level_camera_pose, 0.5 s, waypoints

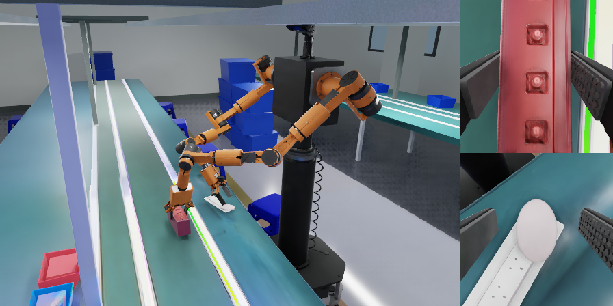R -12 779 1476, 53 83 -19, -34 1 -94, 72. L -222 759 1305, -19 89 42, 91 0 41, 54. Camera 827, 0 34 94, 100 0 0
R497695619553583481466501406072 L445690576481589542591500541054

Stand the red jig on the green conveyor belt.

R497699620554583484472500404063 L445692576481589542591500540042
